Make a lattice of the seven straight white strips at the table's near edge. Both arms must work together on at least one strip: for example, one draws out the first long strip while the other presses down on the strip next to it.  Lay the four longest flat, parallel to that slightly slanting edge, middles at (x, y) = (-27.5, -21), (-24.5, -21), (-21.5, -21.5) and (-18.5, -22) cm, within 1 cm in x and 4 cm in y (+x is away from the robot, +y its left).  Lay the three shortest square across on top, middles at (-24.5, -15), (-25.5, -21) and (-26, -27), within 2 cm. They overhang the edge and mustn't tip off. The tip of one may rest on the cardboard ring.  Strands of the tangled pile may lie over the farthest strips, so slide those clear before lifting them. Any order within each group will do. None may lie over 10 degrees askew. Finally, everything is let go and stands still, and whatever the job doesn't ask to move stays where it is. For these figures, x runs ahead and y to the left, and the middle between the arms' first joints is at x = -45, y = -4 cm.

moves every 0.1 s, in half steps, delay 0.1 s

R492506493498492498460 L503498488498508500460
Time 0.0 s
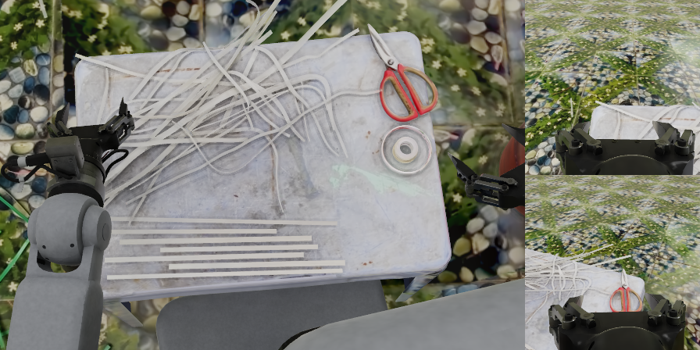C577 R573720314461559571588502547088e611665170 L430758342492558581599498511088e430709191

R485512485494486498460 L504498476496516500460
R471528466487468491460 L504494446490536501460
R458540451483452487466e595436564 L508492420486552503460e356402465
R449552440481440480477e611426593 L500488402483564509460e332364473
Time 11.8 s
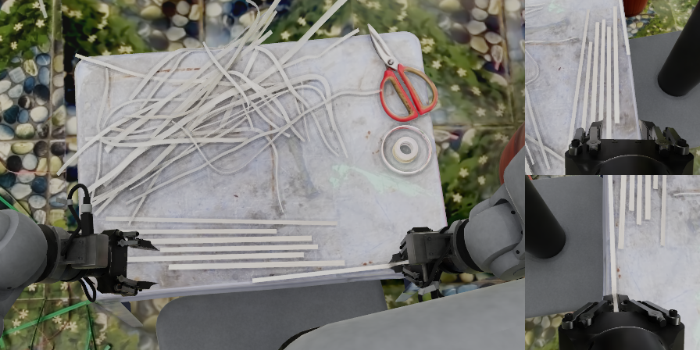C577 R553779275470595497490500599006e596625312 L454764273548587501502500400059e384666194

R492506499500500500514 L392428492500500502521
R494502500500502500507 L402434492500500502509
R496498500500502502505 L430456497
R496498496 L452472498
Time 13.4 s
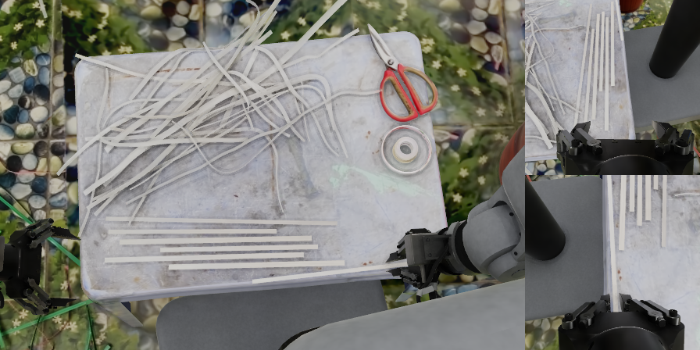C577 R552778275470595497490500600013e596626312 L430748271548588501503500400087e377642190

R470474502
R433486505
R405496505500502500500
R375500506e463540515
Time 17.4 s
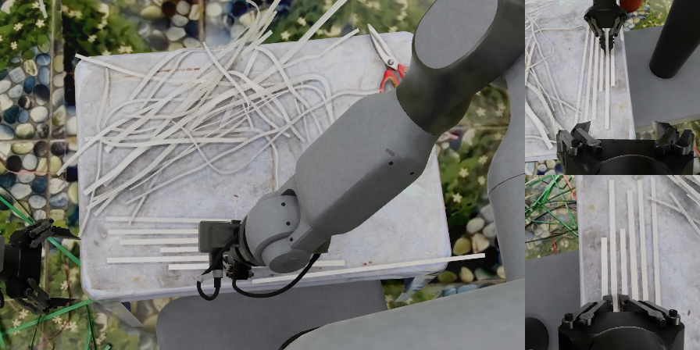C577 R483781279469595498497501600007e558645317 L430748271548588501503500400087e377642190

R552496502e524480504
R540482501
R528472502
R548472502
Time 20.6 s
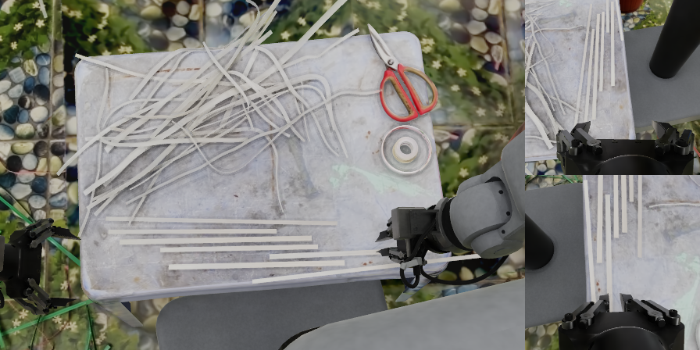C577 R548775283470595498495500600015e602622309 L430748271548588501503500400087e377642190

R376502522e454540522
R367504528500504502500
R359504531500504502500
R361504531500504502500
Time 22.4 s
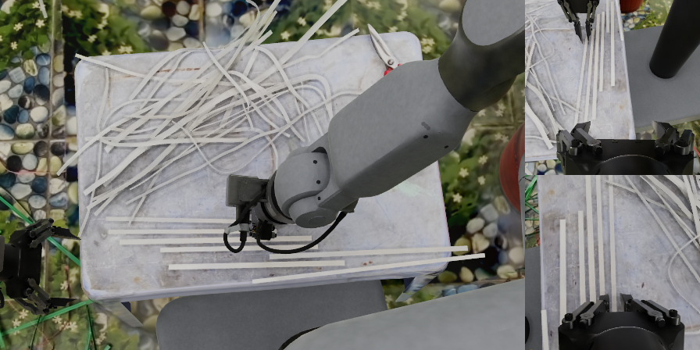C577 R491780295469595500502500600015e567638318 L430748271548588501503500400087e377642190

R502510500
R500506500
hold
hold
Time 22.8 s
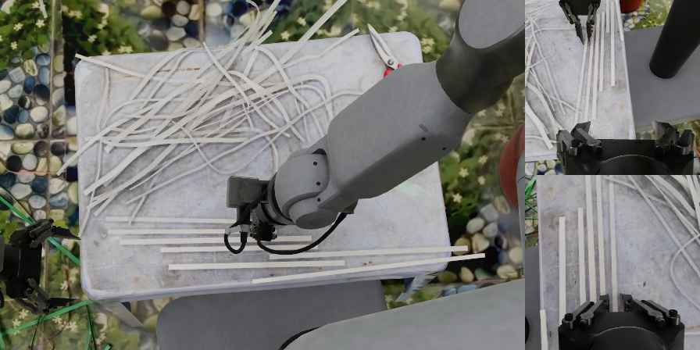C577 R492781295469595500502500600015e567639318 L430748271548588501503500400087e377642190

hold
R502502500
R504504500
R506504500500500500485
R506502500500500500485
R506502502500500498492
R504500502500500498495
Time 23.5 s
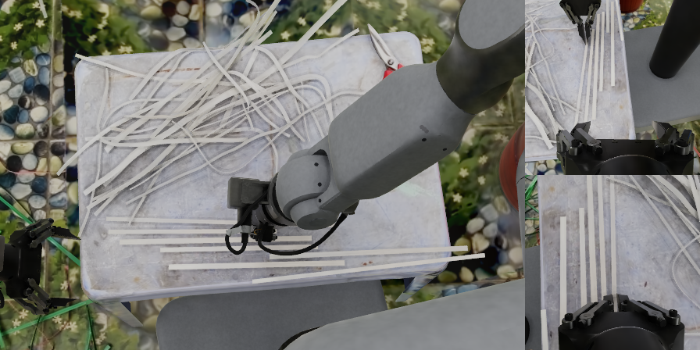C577 R492781294468595500501501600006e567639318 L430748271548588501503500400087e377642190

R504500502500500498495
R504500502500502500495
R518500501
R532500501500500498495
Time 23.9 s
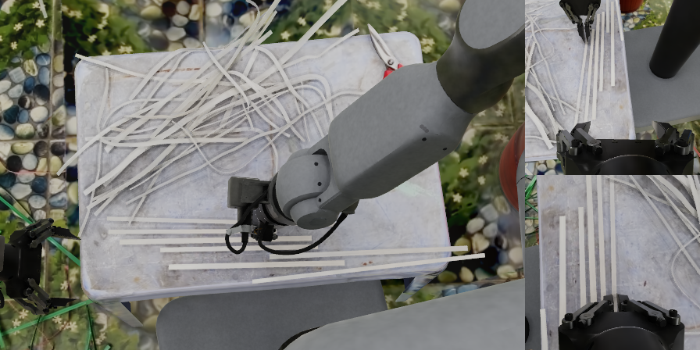C577 R492781295468595500502501600006e567639318 L430748271548588501503500400087e377642190

R558502497e524482500
R577502496
R581500494
R575500492
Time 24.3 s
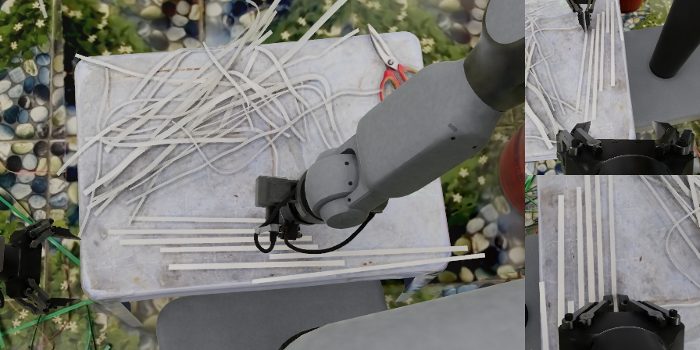C577 R503781295469595501502500600006e573636318 L430748271548588501503500400087e377642190

R551488492
R529476494e510468499
R536470499e520462496
R558474501
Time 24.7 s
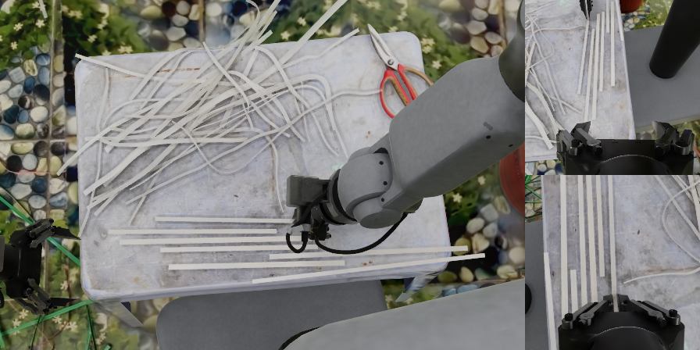C577 R514779295470595500502500600006e580631317 L430748271548588501503500400087e377642190

R600486502500496498495
R620492503500494500495
R632496506500494500495e593466463
R628496506498494500495e591472459
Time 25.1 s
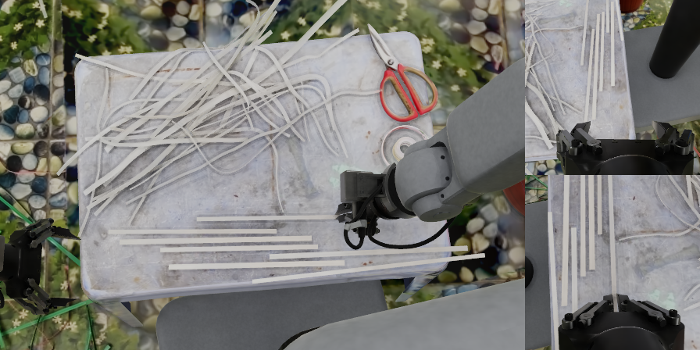C577 R535776296470595500498500600006e591623313 L430748271548588501503500400087e377642190

R596498506
R569502509502498500495
R534510505
R516518503
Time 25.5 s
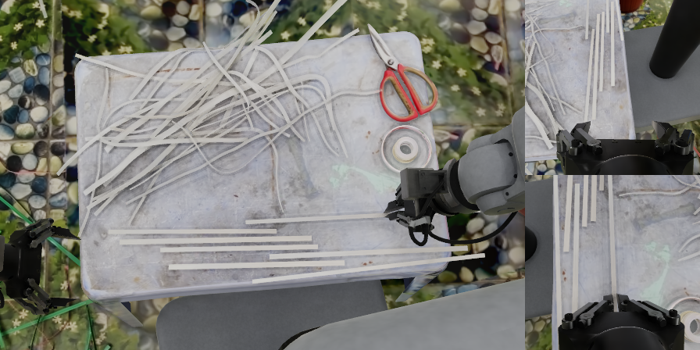C577 R552776296470595498495500600006e603619308 L430748271548588501503500400087e377642190

R498518500
R496514500
R494506502500500502514
R494502502500500502508
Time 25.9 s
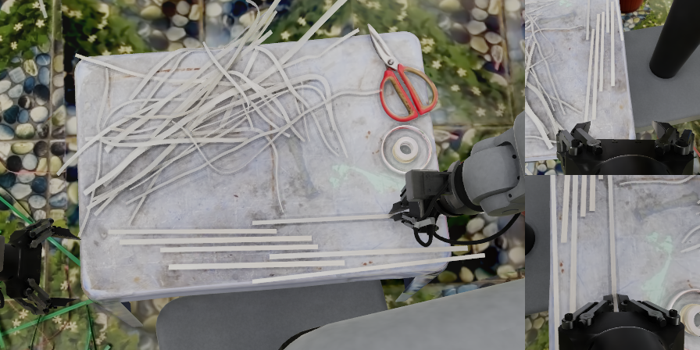C577 R555780297471596499496500600006e603622308 L430748271548588501503500400087e377642190

R492500499500500502506
R494500498
R494498500
R494498500
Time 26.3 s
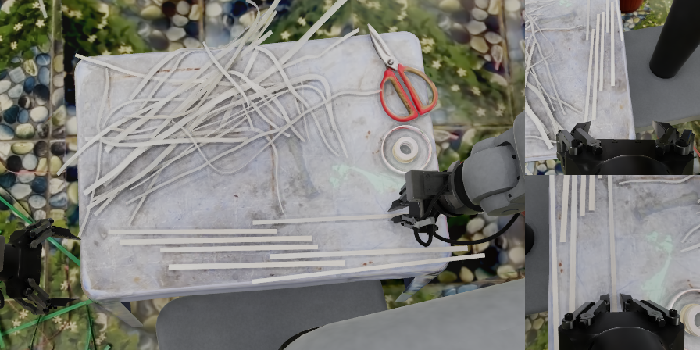C577 R555780297470596499496500600014e603622308 L430748271548588501503500400087e377642190

R496498500
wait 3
R498486500
R498472500
R488470497
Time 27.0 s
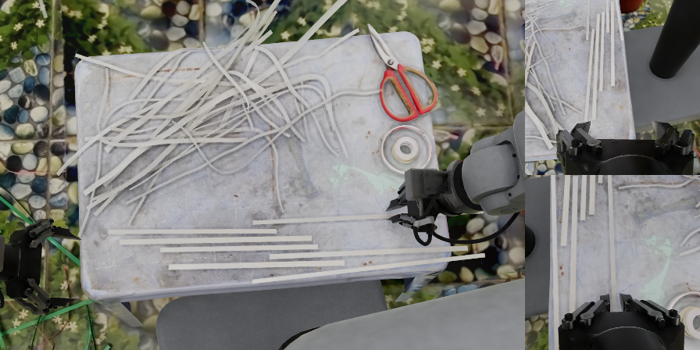C577 R554778297470595498495500600014e603621308 L430748271548588501503500400087e377642190

R474474494
R439484489
R411496487
R383502477e458544525
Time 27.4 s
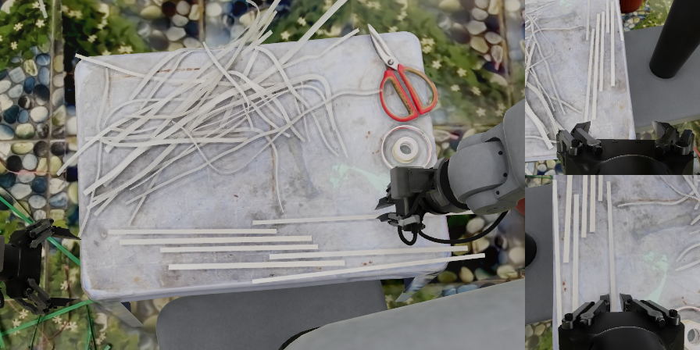C577 R545774296470595499496500600014e601619309 L430748271548588501503500400087e377642190

R374504474e452552524
R364502475500502502500
R366502475
R370504476
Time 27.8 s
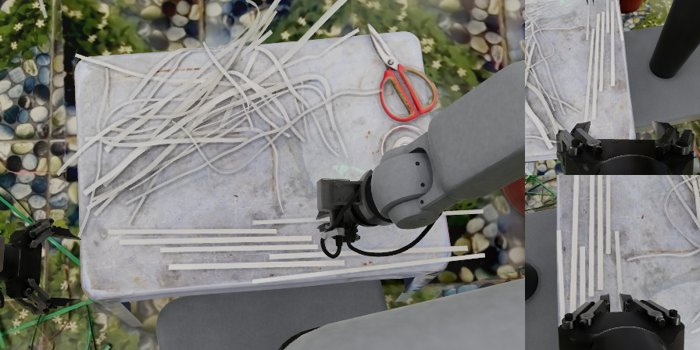C577 R520775292470595499497500600014e589628314 L430748271548588501503500400087e377642190

R367504482
R381504485500500502500
R393504488
R430510493e429516504
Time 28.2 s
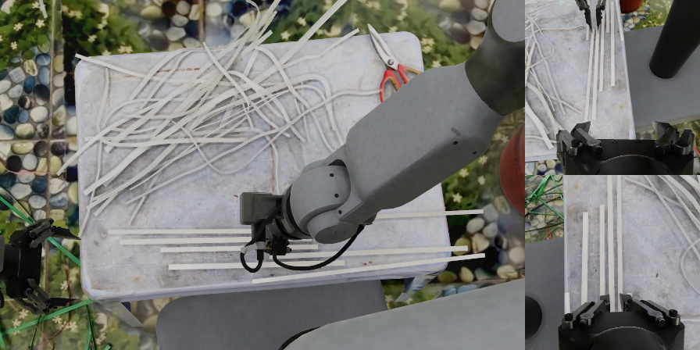C577 R494775287469595499497501600014e572637318 L430748271548588501503500400087e377642190

R452514496e442508503
R482522505
R494526506
R502518502
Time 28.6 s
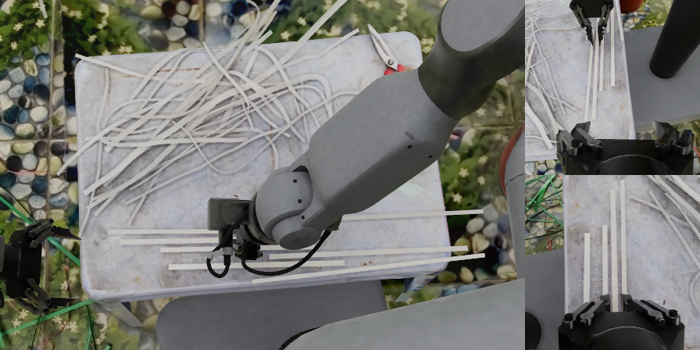C577 R485778286469595499497500600014e562640318 L430748271548588501503500400087e377642190

R502508500
hold
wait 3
R500506502
R500510502500502500500
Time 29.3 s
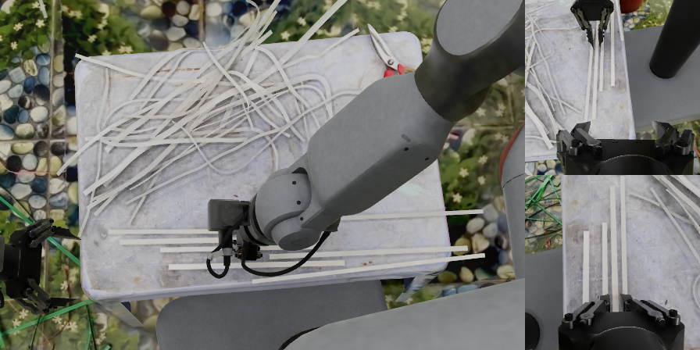C577 R485779287469595499497500600014e562641318 L430748271548588501503500400087e377642190

R502510500
R502510500
R502506502
hold
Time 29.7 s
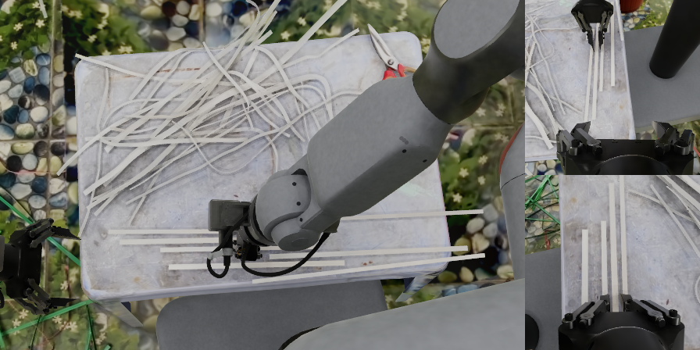C577 R485781287469595499498500600014e561643318 L430748271548588501503500400087e377642190

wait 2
R502502500
R504504500
R506504500500500500486
R506502500500500500487
R504502502500500500493
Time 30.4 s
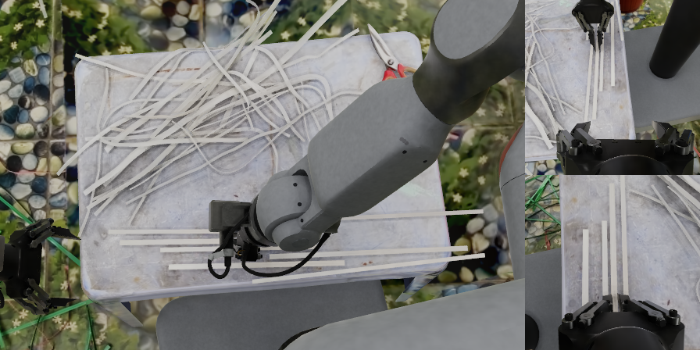C577 R485781286468595499498501600008e561643318 L430748271548588501503500400087e377642190

R504502502500500498493
R504502502500500498493
R520500504
R534500503
R552498502
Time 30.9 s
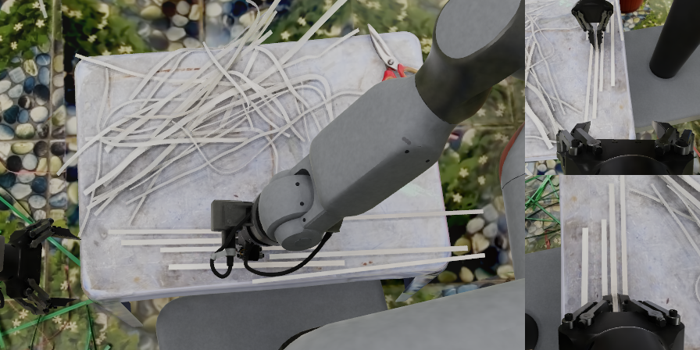C577 R487781287468595499497500600008e563642318 L430748271548588501503500400087e377642190

R556496498
R544484497e520472502
R528472496e512466503
R548470502
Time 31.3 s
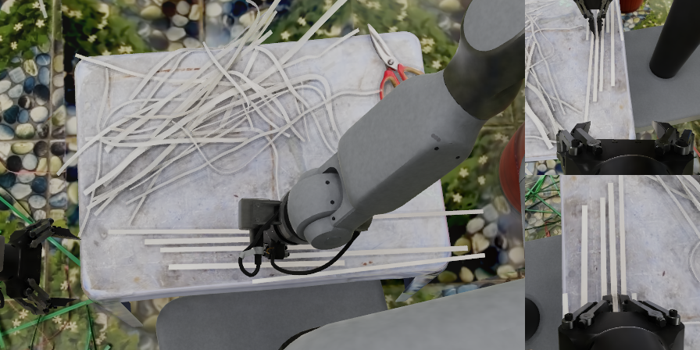C577 R496780287469595499497500600008e569638318 L430748271548588501503500400087e377642190

R580478502
R614488503500500498493
R628492502500498498493
R640498503
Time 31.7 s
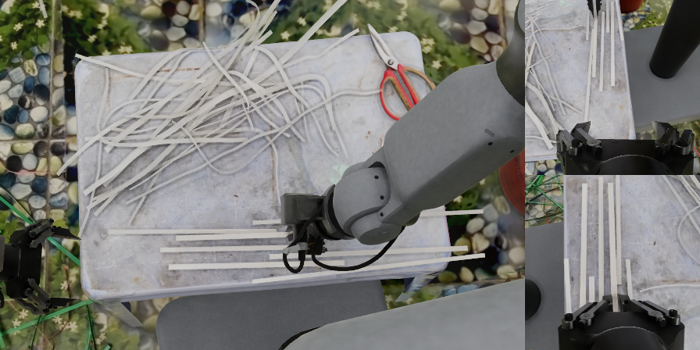C577 R514776288469595499497499600008e580631317 L430748271548588501503500400087e377642190

R638498503498498500493
R634496505e597464462
R628496506500498498493e594468455
R596500506
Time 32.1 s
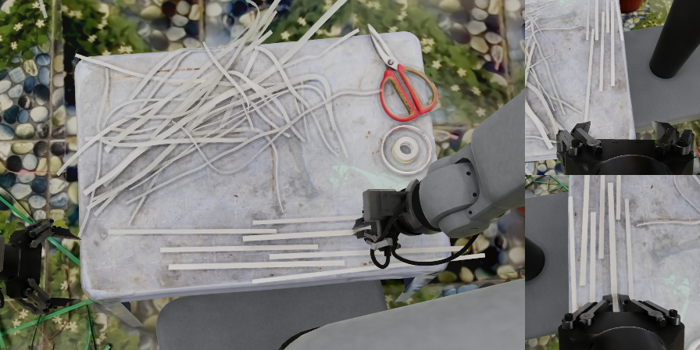C577 R541776289469595498494500600008e597623311 L430748271548588501503500400087e377642190

R570502507
R536510507
R518518503
R502518500
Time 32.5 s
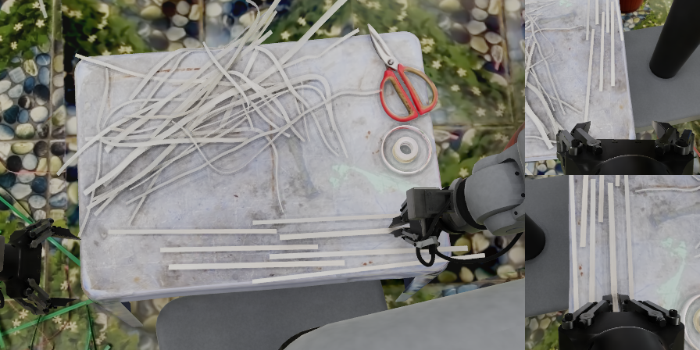C577 R554778290470595498494500600008e605621307 L430748271548588501503500400087e377642190

R498514502
R496506504500498502514
R496502502500498502511
R498500502500500500509
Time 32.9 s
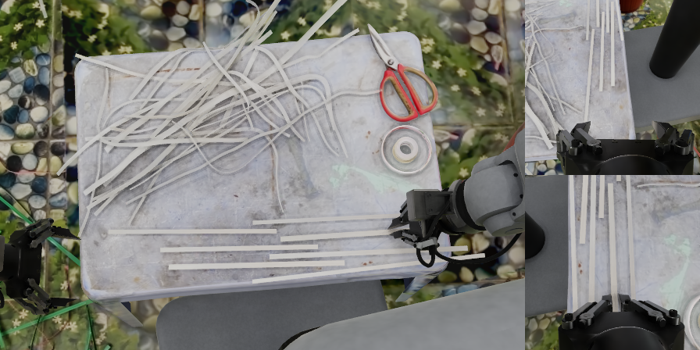C577 R554780290470595498494500600013e605624307 L430748271548588501503500400087e377642190

hold
hold
hold
R496484500
R496468500
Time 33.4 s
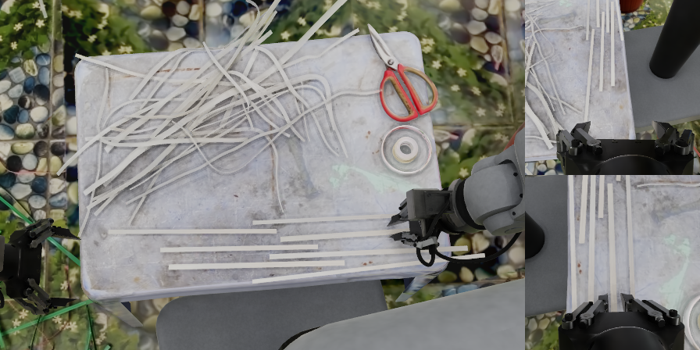C577 R554780290470595498493500600018e605624307 L430748271548588501503500400087e377642190

R478466496
R463474489
R419486480500502498500
R388496475
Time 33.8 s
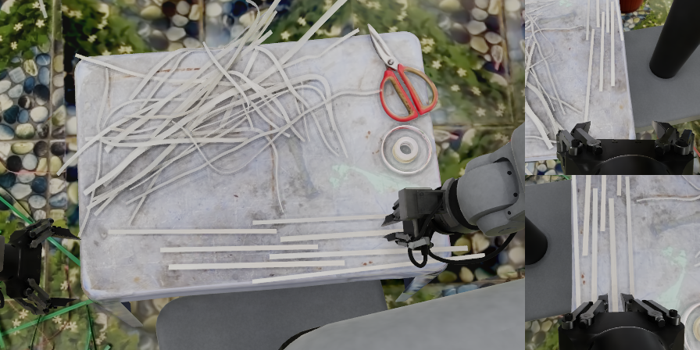C577 R549775289471596498495500600018e603621308 L430748271548588501503500400087e377642190

R358500463498500500500e441562531
R356502463e432570529
R351500462500502500500
R352500464500502498500
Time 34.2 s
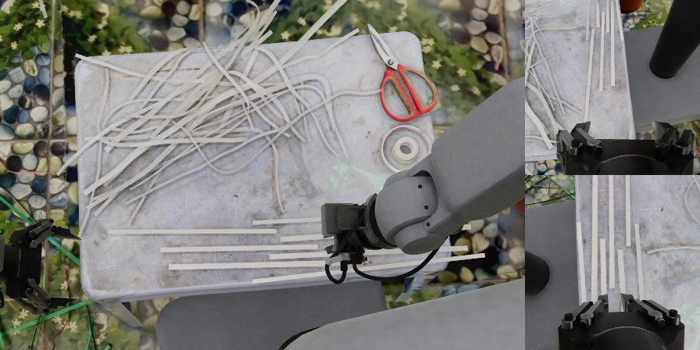C577 R522775283473596499496500600018e589631314 L430748271548588501503500400087e377642190

R360502467
R370502474500500498500e368530516
R407508483e383510509
R432508495
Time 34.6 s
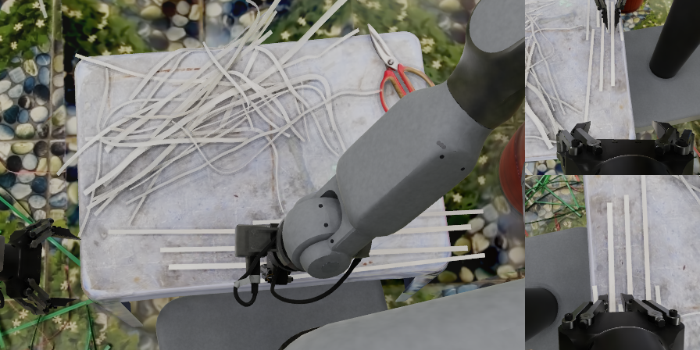C577 R496776276475597498497501600018e568641318 L430748271548588501503500400087e377642190

R472518504
R486524499
R498518502e478504498
R500508502e482496501
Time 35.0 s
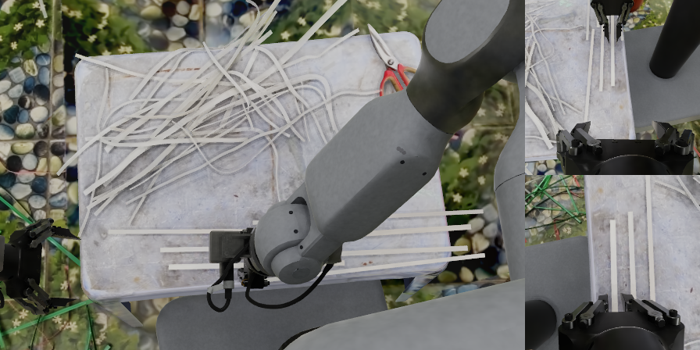C577 R490779276475597499497501600018e559643318 L430748271548588501503500400087e377642190

R500500504
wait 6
R500504500
R500508500
R502510498
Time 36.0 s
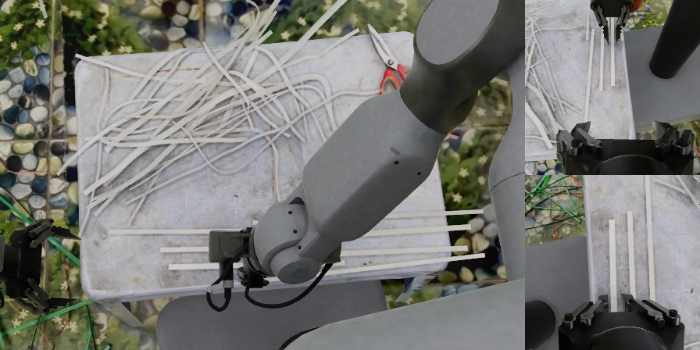C577 R490780276475597499497500600018e557643318 L430748271548588501503500400087e377642190

R502512496
R500508498
hold
hold
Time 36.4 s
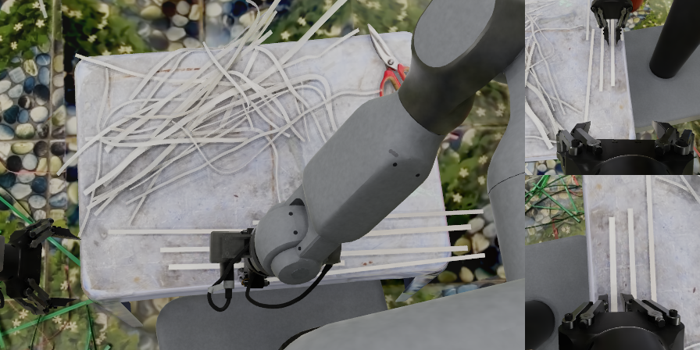C577 R490781276475597499497500600018e557644318 L430748271548588501503500400087e377642190

hold
R502502498
R504504498
R504504498500502498482
R504504498500502498482
R502502500500500500490
R500502500500500500493
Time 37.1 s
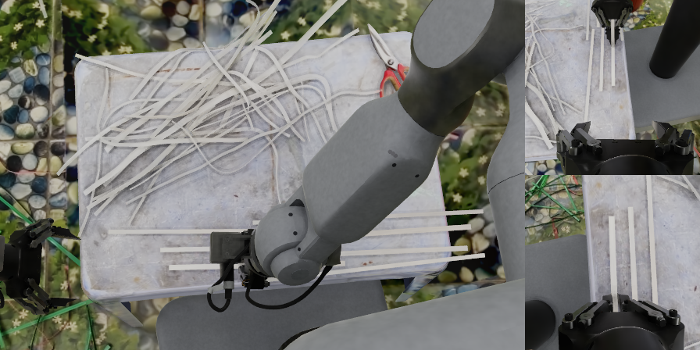C577 R490781276475597499498500600008e557644318 L430748271548588501503500400087e377642190

R502502500500500500493
R502500500500500500493
R502486500
R502472500
R522466506
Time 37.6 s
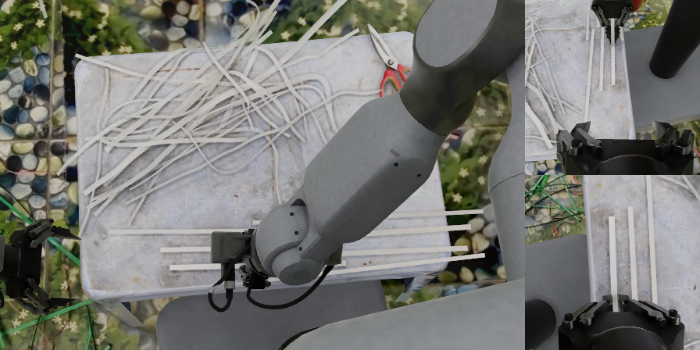C577 R491780276476597499498500600008e558643318 L430748271548588501503500400087e377642190

R541468509500502500493
R567480515500522500493
R577488516500540500493
R597496514498562500493
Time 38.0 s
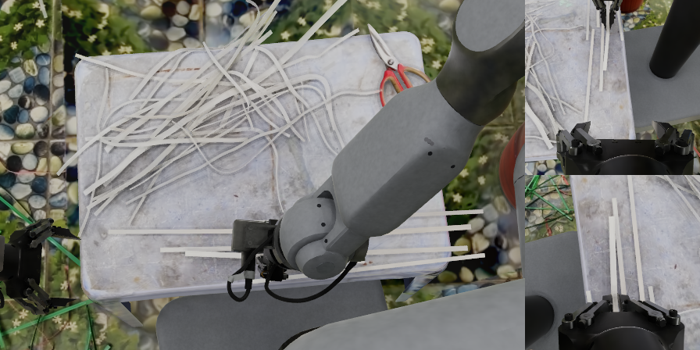C577 R500775280475597503509499600008e568639318 L431748271548588501503500400087e377642190

R603496512498574502493e598510482
R590498507498580500493e574514480
R566498507498578500493
R538498501498578502493
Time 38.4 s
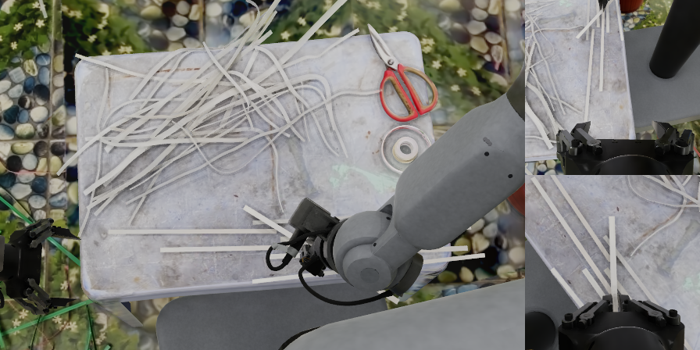C577 R519775284480597515559499581008e585642315 L431748271548588501503500400087e377642190

R528498500498580500493e515538487
R516496497498578502493e494532494
R514496503500574502493
R512500501500558502493
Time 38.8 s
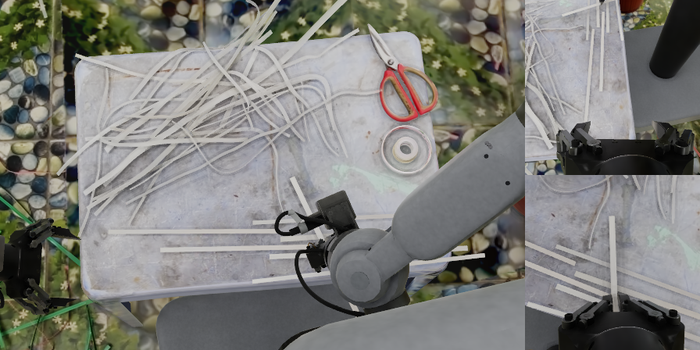C577 R526775284492597523594500535008e590649312 L431748271548588501503500400087e377642190

R510504501500544500493e488514501
R504512502500526500493e469500512
R496520504502508502493
R500520504
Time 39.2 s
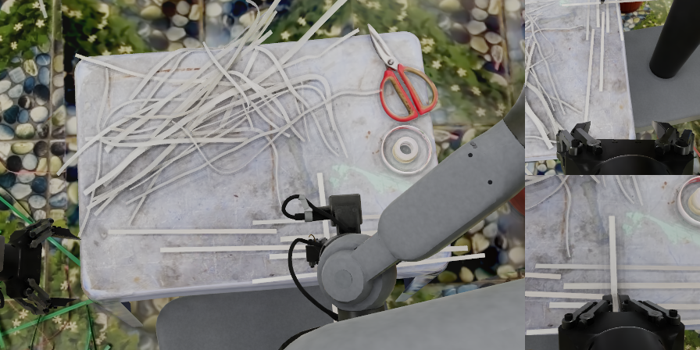C577 R527777284498597525600500509008e588653311 L431748271548588501503500400087e377642190

R500516500e473494510
R496506502500500500514e469486514
R498500506500500500510
R498500504500500500508
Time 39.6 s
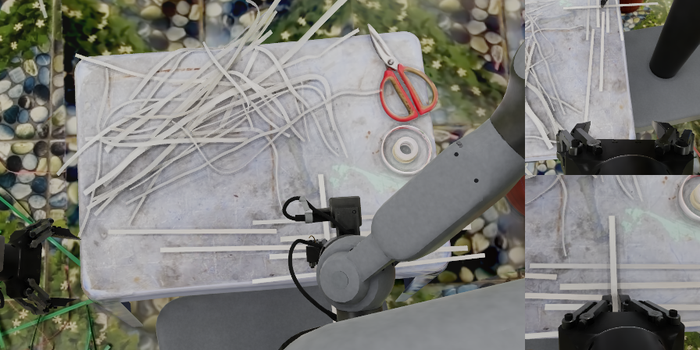C577 R528780284498597524600500508013e584653312 L431748271548588501503500400087e377642190

Re492494505
hold
R496496502
hold
